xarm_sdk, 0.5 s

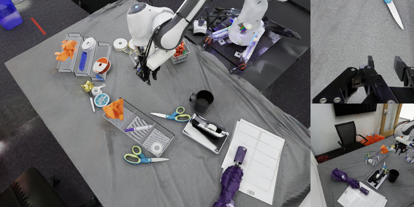R 615 -75 139, 5 26 -96, 99 8 7, 39. Camera 955 340 950, -30 -34 -89, -75 66 0
arm.set_servo_cartesian([615.4, -74.6, 138.6, 175.8, -15.0, 95.5])
arm.set_gripper_position(370)

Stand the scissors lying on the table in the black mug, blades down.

arm.set_servo_cartesian([616.5, -0.9, 107.2, 176.0, -2.6, 109.5])
arm.set_gripper_position(364)
